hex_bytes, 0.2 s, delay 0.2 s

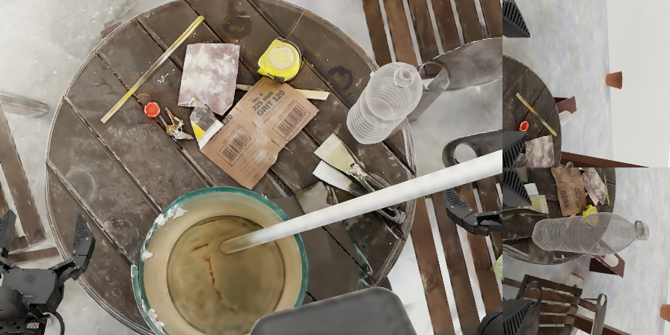R 360 1026 200, -38 60 71, 87 -3 50, 108. L -337 1044 136, 2 27 96, 100 0 -2, 108. Camera 1250, 0 98 19, 100 0 0

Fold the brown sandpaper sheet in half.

8008008008008008000008BC8BC8A676964F8CA1A3
